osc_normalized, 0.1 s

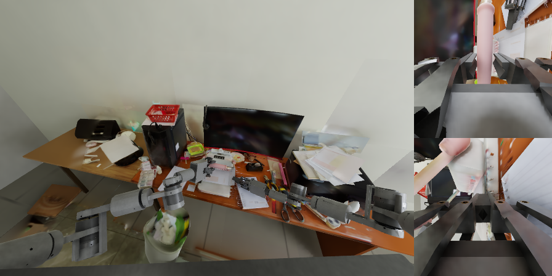R 666 -210 48, 62 73 -27, -8 -29 -95, 0. L 644 -54 220, 67 -50 -54, -56 14 -82, 31. Base. Camera 97 1 845, 79 -3 -61, -3 -100 1

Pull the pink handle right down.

[0.000, 0.000, 0.000, 0.000, 0.000, 0.000, 1.00, -0.042, 0.012, -0.090, 0.003, -0.020, -0.002, 0.19, 0.000, 0.000, 0.000]
